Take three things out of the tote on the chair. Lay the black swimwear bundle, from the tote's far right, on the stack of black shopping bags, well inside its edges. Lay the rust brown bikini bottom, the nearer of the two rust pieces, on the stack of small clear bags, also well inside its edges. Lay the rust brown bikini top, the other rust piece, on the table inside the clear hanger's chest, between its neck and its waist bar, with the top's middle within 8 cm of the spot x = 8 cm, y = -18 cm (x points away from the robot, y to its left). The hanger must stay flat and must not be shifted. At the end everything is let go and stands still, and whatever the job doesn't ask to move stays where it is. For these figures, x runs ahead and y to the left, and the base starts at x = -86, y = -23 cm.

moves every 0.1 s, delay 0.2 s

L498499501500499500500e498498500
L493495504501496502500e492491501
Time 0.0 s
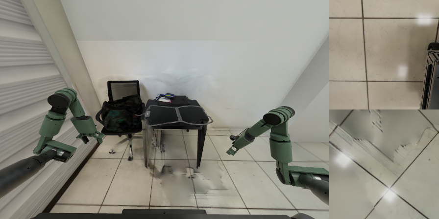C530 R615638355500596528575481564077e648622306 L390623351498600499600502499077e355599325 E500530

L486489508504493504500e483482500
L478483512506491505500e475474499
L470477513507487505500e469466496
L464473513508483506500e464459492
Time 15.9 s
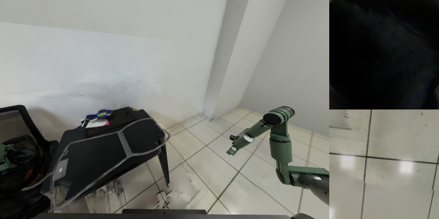C530 R613639351500596528576481563077e645622302 L282631331473593526445463575068e304569234 E500530

L526447476492518503500e497492508
L524454474493517504500e498493508
L519463475493516504500e498494506
L514473479494513503500e498495506
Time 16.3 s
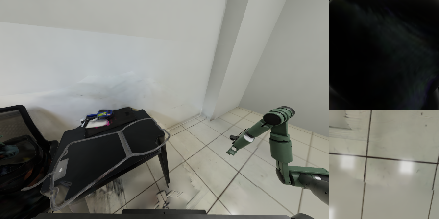C530 R613639351500596528576481563077e645622302 L293607321475595521468472590068e303565238 E500530

L508484487497507501500e499498503
L503495496e500500501
hold
hold
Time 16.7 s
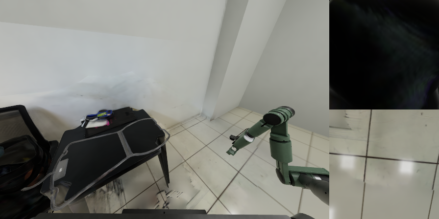C530 R613639351500596528576481563077e645622302 L297597314475595518483477596068e302563240 E500530

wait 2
L500499505e499498503
L503495518501502500500e497491511
L507492537502504499500e496482522
L512490555502505499500e495474534
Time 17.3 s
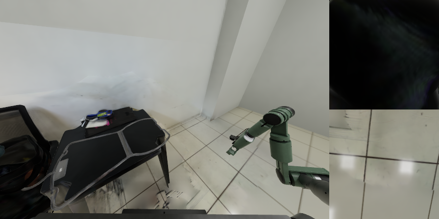C530 R613639351500596528576481563077e645622302 L298596316475595519485477596068e302561242 E500530

L520489569503507498500e497468546
L529491581503508497500e501466555
L538496589503508497500e507465564
L548502595503509497500e514467571
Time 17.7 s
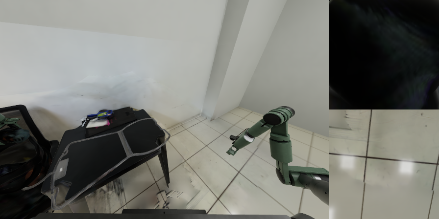C530 R613639351500596528576481563077e645622302 L305592342479595525492473596068e301550258 E500530

L557508597503508496500e522471576
L567514596503508496500e530476578
L574525591502508496500e538484578
L579532584502508496500e544492574
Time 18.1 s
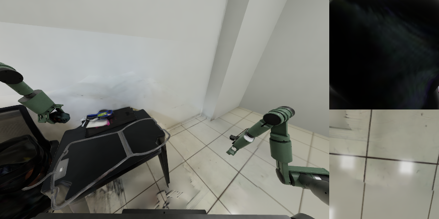C530 R613639351500596528576481563077e645622302 L327594383488594532502468595068e309537288 E500530

L581536575502507496500e548499567
L580539565503506496500e550505559
L577539553503506496500e548509550
L569536542502505497500e545511541
